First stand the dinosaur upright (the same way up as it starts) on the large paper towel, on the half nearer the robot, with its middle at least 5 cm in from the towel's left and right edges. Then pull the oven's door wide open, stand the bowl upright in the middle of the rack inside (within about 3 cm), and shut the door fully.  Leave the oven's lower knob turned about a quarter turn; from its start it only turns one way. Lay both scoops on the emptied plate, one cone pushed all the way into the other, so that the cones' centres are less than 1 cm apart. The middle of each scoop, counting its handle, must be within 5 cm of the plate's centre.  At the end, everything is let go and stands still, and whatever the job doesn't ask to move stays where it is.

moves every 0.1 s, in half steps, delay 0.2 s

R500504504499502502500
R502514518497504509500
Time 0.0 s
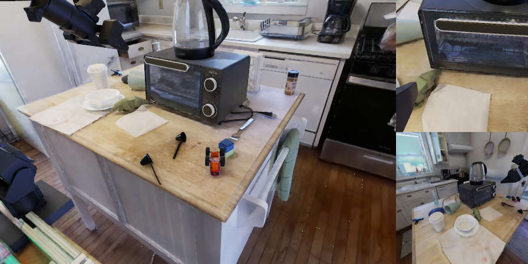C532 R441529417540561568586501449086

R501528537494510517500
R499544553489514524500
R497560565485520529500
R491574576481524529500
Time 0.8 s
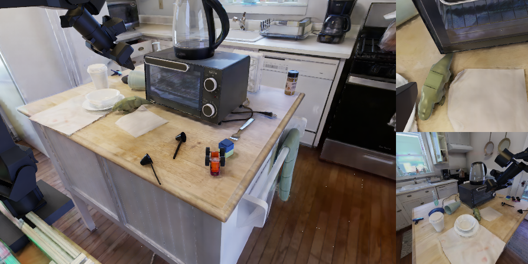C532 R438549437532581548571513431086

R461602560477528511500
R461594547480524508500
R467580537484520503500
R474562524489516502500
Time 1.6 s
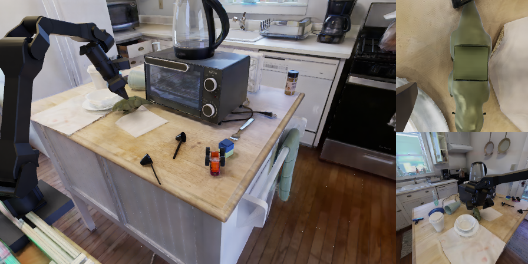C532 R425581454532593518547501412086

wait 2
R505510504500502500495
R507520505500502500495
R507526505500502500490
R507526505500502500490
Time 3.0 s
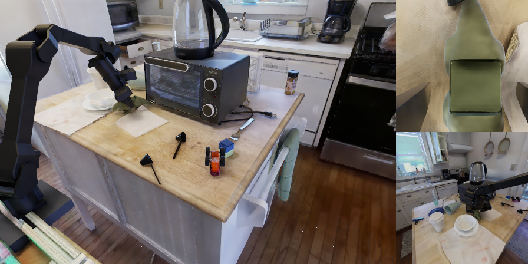C532 R429592456533593518545501411066

R500504500500500500495
R498502499500500500495
R500502500499500502490
R500500500500500500490
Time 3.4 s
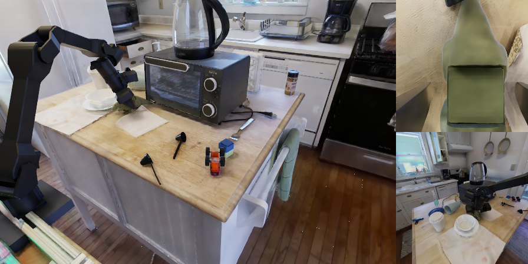C532 R429594456533593517545501411061

R500500500500500500495
R501500498500500500490
R499500502500500500490
R500500500500500500490
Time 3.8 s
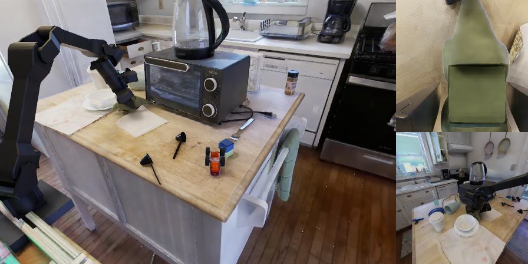C532 R429594456533593517545501411046

R502500501500500500490
R500502500500500500495
R500498500500500500490
R500500500500500500495
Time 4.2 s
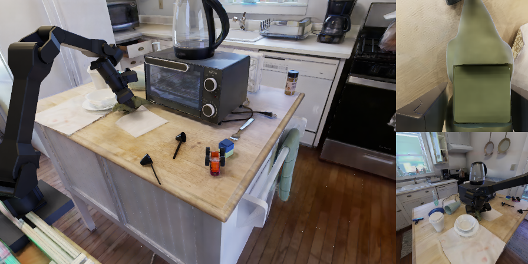C532 R429594456533593517545501411038

R500500500500500500495
R499488497500500500495
R500480496500500500505
R500474496
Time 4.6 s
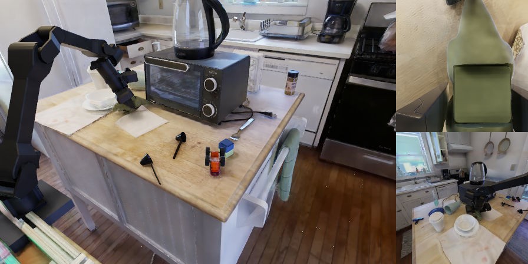C532 R429594456533593517545501411038

R499472497
R499472497498496499500
R500472496498494499500
R498472495497490497500
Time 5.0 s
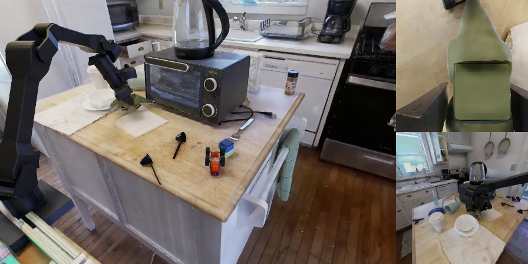C532 R429589455533593517545500411038

R498472495495486496500
R498472495495482496500
R498472495493480495500
R498472493493478495500
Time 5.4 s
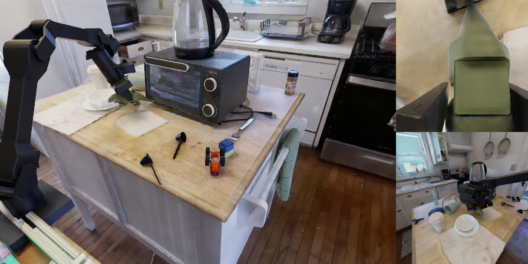C532 R429583454533593516554496416038

R498474493493478495500
R499476491491478495500
R498476493491478495500
R499474491491478495500
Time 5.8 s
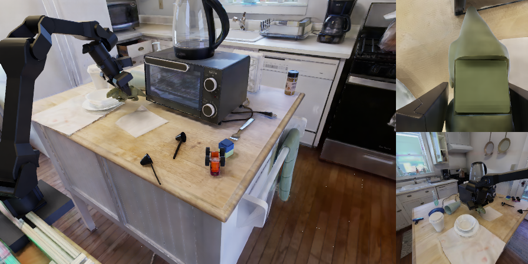C532 R428579453533593517564491424038

R499474491491478497500
R498484495494486498500
R498494499
hold
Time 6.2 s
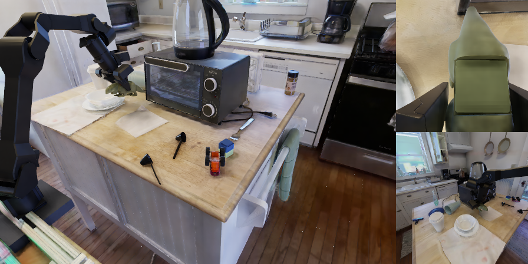C532 R428574452533593516574485435038

hold
hold
R472502507501488503500
R393506518502456507500
R300508522503416514500
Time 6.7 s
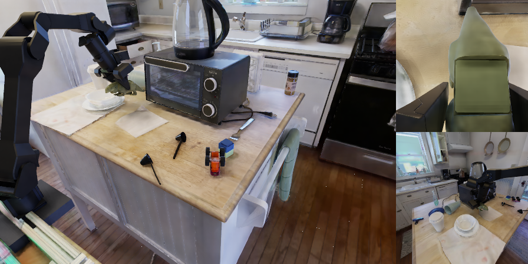C532 R427574452533593517576485437038

R234508503506388517500
R227508471509382516500
R265504449508396514500
R350502455505430508500
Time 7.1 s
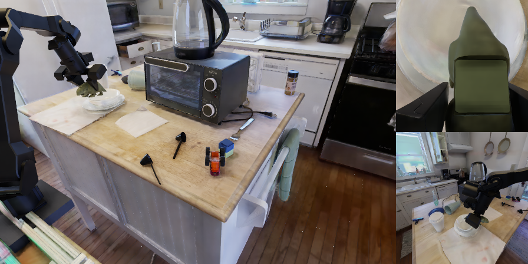C532 R380576453503594534600497500038

R440500478503470503500
R491500497
hold
hold
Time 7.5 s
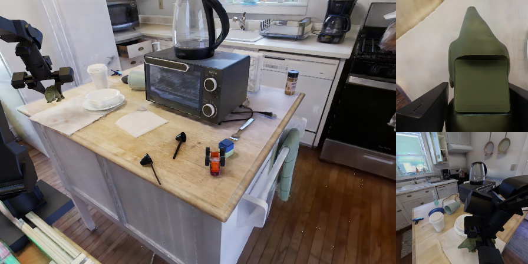C532 R361576447489593535595500531038

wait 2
R500508500
R502520501
R500524500
R498524499
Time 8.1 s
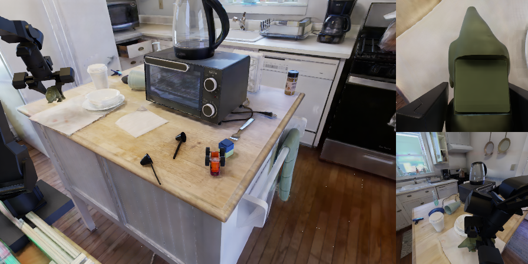C532 R361577447489593535595500530038

R498526499
R498528499
R499526502
R499528502
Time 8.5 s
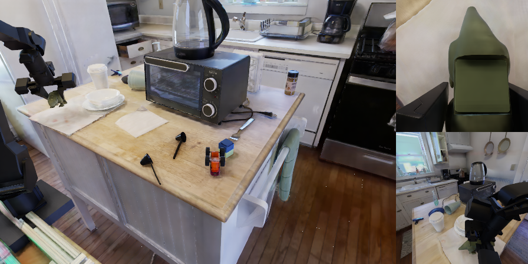C532 R361582447489593535595500530038

R500528500
R499526497
R498526499
R498526499
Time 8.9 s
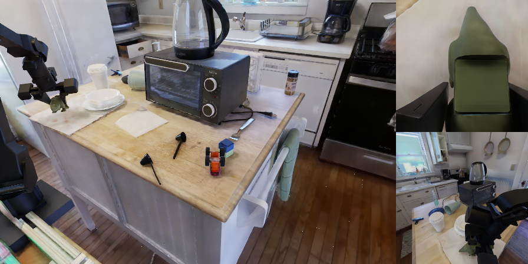C532 R361587447489593535595500530038

R499522502
R500520500
R501516498
R501512498
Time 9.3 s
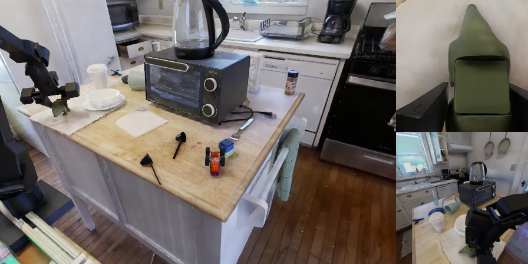C532 R361591448489593536595500530038

R499510497498500499527
R499506497498500499527
R500504500500500500517
hold
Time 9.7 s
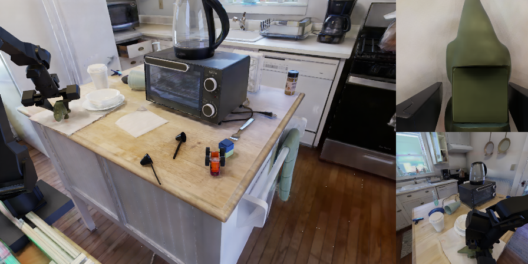C532 R362593447489593535595500530067

hold
hold
hold
hold
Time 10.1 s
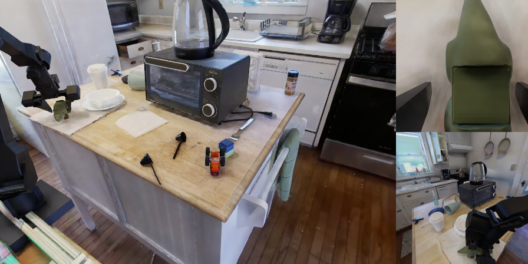C532 R362593447489593535595500530064

R501490496
R503480491
R503472491
R503472491
R503472491
R503472493
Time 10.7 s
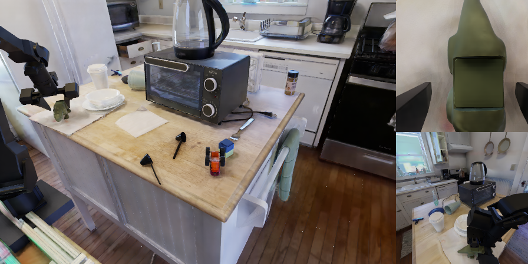C532 R362589445489593535595500530064

R502470494
R501470496
R501482498
R498496499
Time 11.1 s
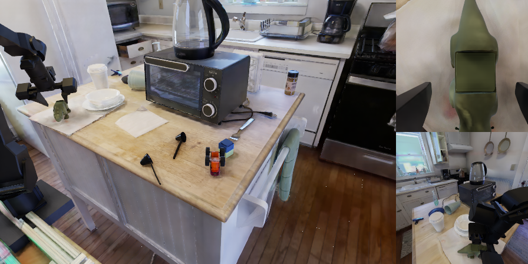C532 R362584444489593535595500530064

hold
hold
R509494505500502500500
R535484520502510501500
R574468536506522502500
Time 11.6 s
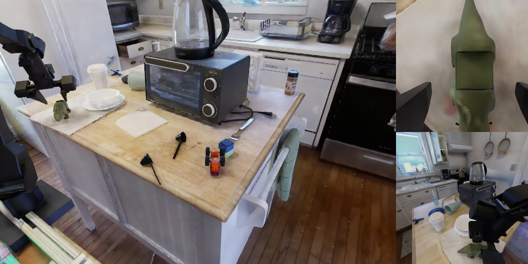C532 R363582444489593535595500530064

R614452549509532503500
R647438553512538502500
R678428545515546501500
R699422527515550499500
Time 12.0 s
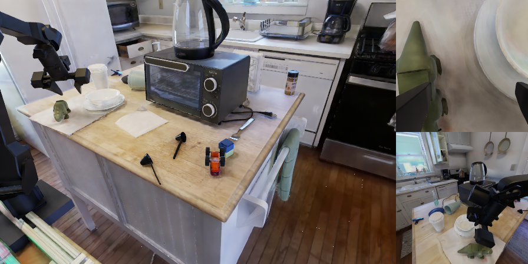C532 R380575452494591541599500514064

R713416507516552497500
R715416484516552497500
R708418462514550497500
R692424443513548494500
